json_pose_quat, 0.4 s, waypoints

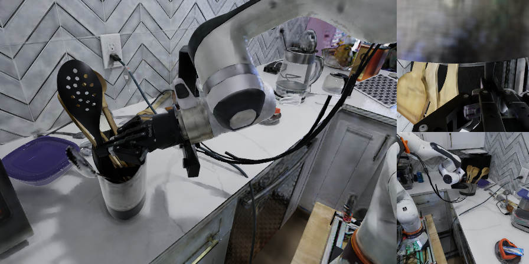R 529 293 184, 67 68 -31, -73 67 -11, 9. Camera 152 508 483, 48 -70 -53, -80 -60 6
{"arm": {"position": [0.529, 0.293, 0.184], "rotation": [0.554, -0.356, 0.727, 0.194], "gripper": 0.009}}

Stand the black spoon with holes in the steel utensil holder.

{"arm": {"position": [0.528, 0.292, 0.187], "rotation": [0.555, -0.356, 0.727, 0.194], "gripper": 0.000}}
